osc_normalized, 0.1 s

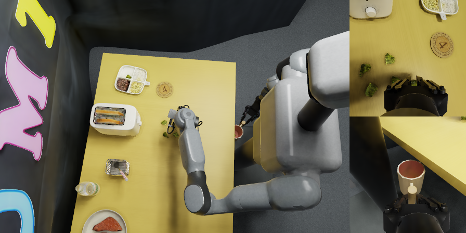R 38 -169 -84, 40 58 -71, 82 -57 0, 22. L 422 -165 30, 19 -35 -92, -23 -92 31, 16. Camera 391 251 1391, 3 -28 -96, -100 -9 0

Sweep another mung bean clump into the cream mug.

[0.000, 0.000, 0.000, 0.000, 0.000, 0.000, 1.00, -0.002, -0.001, -0.022, 0.000, 0.000, 0.000, 0.64]
